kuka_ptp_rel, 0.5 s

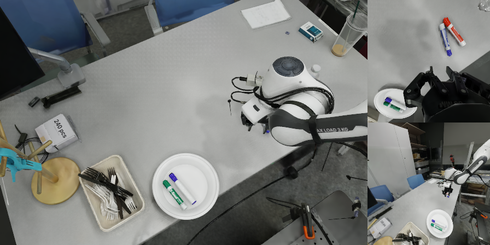R joints -74 36 54 -128 -50 140 -120, 502 -165 78, 0 -3 -100, -69 -72 2, 48. Camera 277 276 934, 40 -24 -89, -53 -85 0

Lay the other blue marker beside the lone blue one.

PTP_REL {A1 -2.71, A2 3.61, A3 0.25, A4 3.63, A5 -2.26, A6 -2.14, A7 -15.68}
GRIP(47.7)
